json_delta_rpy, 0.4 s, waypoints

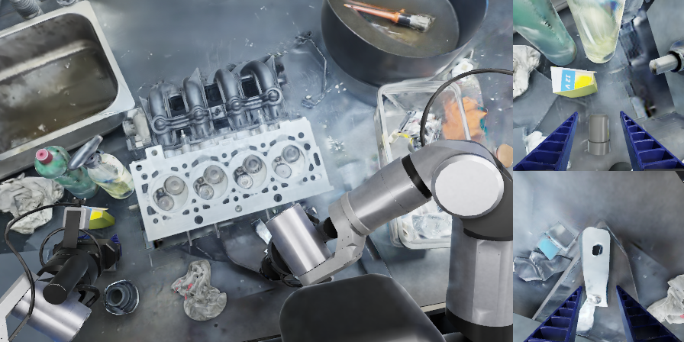R 238 3 71, 3 2 -100, -63 77 0, 45. L 353 375 99, 56 -8 -82, -21 -98 -5, 57. Camera 140 71 1034, 30 -6 -95, -20 -98 0

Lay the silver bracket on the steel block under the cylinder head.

{"right": {"position": {"x": 2.5, "y": 0.2, "z": 9.8}, "rotation": {"roll": 0.4, "pitch": 0.1, "yaw": -0.5}}, "left": {"grip": 0.56}}
